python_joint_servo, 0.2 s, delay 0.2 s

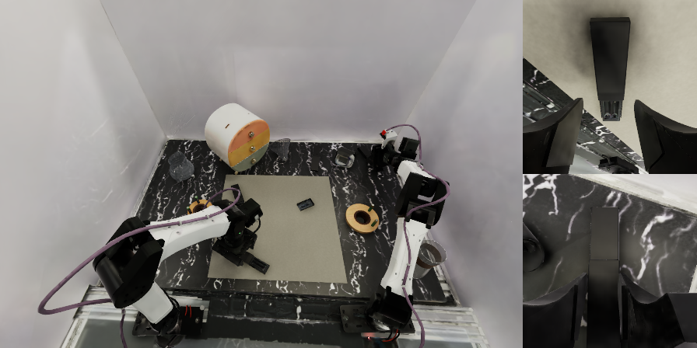R joints -23 152 121 -3 -35 -22, 635 -486 23, 84 27 -47, 30 -95 0, 34. L joints -45 96 61 -55 -5 -104, 188 87 49, 4 8 -100, 86 -51 0, 56. Camera -81 8 817, 62 2 -78, -1 -100 -3
right.servo_j([-0.406, 2.659, 2.104, -0.059, -0.619, -0.381])
right.gripper.move(0.034)
left.servo_j([-0.787, 1.684, 1.057, -0.967, -0.082, -1.821])
left.gripper.move(0.056)

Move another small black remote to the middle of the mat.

right.servo_j([-0.409, 2.635, 2.119, -0.099, -0.620, -0.382])
right.gripper.move(0.050)
left.servo_j([-0.786, 1.680, 1.055, -0.965, -0.080, -1.818])
